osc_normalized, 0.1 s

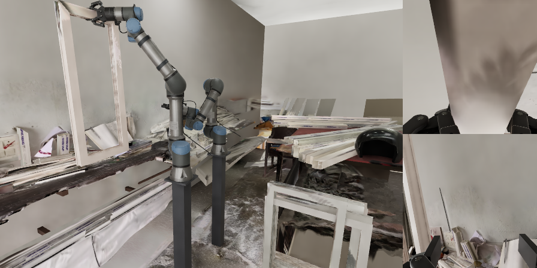R 409 -44 430, 71 66 25, 71 -68 -20, 88. L 506 510 1000, 88 47 -1, -1 -1 -100, 52. Camera -769 1497 600, 45 -87 -21, -89 -46 0

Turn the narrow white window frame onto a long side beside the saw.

[0.049, 0.206, -0.041, -0.058, -0.015, 0.091, -1.00, 0.001, -0.004, 0.002, 0.000, 0.000, 0.000, 0.73]
